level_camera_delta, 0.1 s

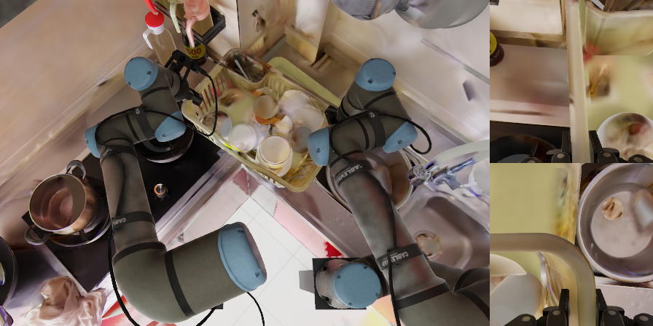R 248 953 394, 0 100 -1, 80 -1 -60, 24. L -192 955 531, 25 91 33, 80 -1 -60, 18. Camera 1218, -4 95 30, 100 4 0

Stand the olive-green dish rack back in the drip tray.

R511501506501501500476 L513500511501501500482
